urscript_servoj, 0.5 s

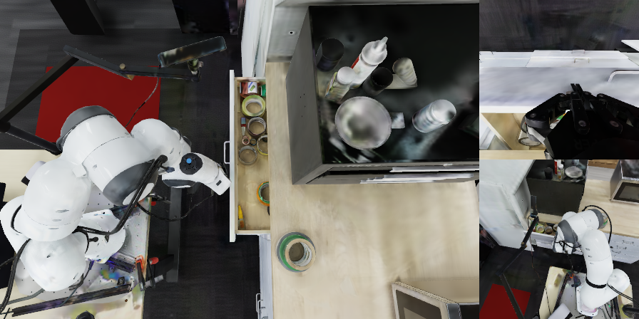R joints 38 44 0 -138 35 200 4, 428 215 -74, 29 -1 -96, 1 100 0, 0. Camera 481 37 1091, 0 22 -97, 100 -1 0
servoj([0.6704, 0.7732, -0.0040, -2.4151, 0.6163, 3.4860, 0.0613])
rq_move(255)

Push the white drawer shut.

servoj([0.6437, 0.8989, -0.0487, -2.2486, 0.5626, 3.6174, 0.0639])
